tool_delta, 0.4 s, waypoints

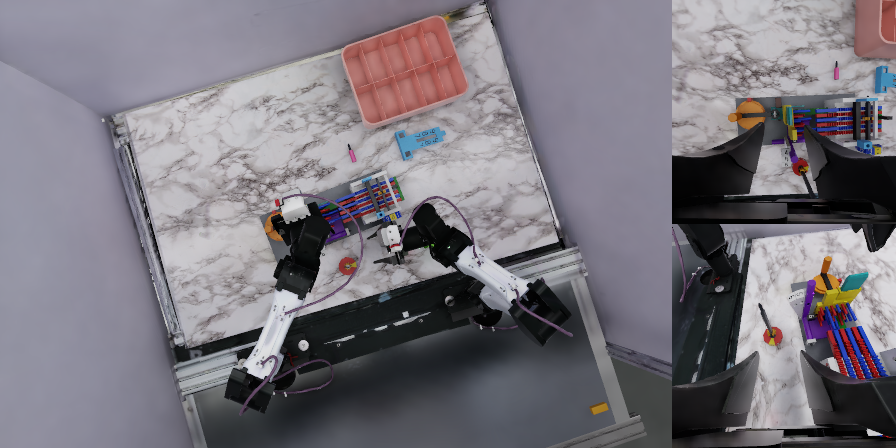R 97 1337 2, -92 31 -26, -25 6 97, 60. L -85 1276 86, -17 67 72, 94 -11 33, 57. Camera 1462, 0 100 5, 100 0 0

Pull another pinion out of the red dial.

R448487523505507488501 L502502501500501500501
